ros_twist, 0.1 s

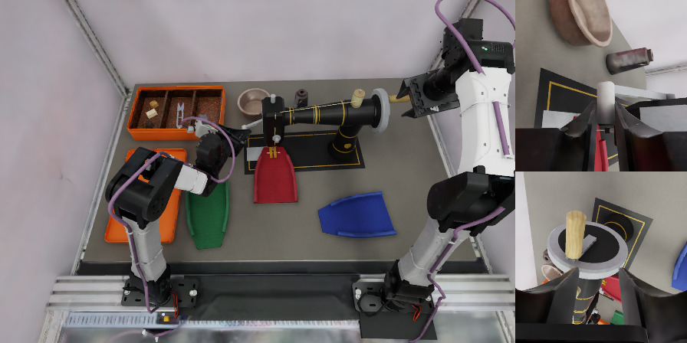R 427 -332 267, 43 -8 -90, -89 -24 -40, 44. L 469 92 91, 93 -31 -20, 4 -47 88, 17. Camera -100 10 858, 49 4 -87, 2 -100 -4

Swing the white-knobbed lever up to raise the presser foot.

right_twist: {linear: {x: -0.074, y: 0.052, z: -0.054}, angular: {x: -0.30, y: 0.19, z: 1.23}}
right_gripper: {position: 0.044}
left_twist: {linear: {x: 0.008, y: -0.001, z: 0.049}, angular: {x: 0.50, y: -0.01, z: 0.07}}
left_gripper: {position: 0.004}
